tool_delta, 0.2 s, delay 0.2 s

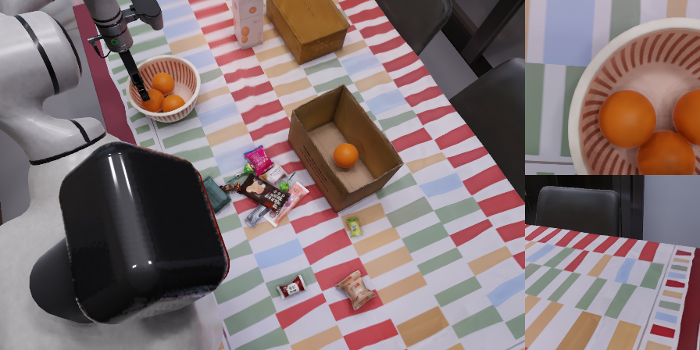R 308 679 -205, 55 57 61, 73 2 -68, 62. L -307 730 552, 2 100 -7, 45 -7 -89, 62. Camera 829, 0 92 39, 100 0 0

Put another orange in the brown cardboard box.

L512503535500500501501
